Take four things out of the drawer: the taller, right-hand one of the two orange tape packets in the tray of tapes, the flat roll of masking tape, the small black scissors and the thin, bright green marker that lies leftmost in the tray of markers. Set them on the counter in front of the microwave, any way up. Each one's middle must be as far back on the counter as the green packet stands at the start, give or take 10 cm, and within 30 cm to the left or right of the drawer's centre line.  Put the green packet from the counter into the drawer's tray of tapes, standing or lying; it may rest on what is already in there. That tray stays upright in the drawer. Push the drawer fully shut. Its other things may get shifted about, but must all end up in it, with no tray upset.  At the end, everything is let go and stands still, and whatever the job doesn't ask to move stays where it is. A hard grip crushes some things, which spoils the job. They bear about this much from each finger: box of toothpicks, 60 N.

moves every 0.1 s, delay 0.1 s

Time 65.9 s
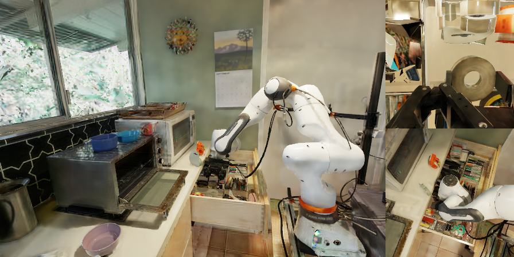C513 R526649515484598488404487525059e607511464

R512415458502500495490
R503423454502500493490
R495434457503500492490
R477458475503500492490e483482465
R460476491503501493490e486504505
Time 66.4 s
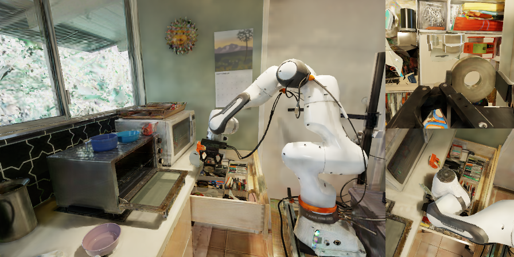C513 R518619503484598489404487523059e607498448

R444493508500502495490
R432504519498502497490
R438517522496503498490
R447526520495503499490
R465532515496503498490
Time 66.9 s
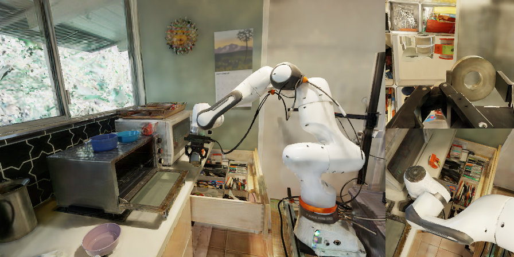C513 R496615506486599492403489523059e600503453

R478531512497502498490
R488528508499502497490
R494524506500502497490
R497516504501502496490
R498509504502502497490
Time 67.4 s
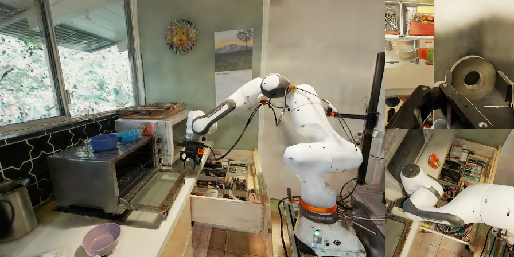C513 R491625508486598488404489524059e596512464

R498504504503502497517
R499502504503501497517
R500502503503501497517
R500503503503501497511
R501503501502501497500
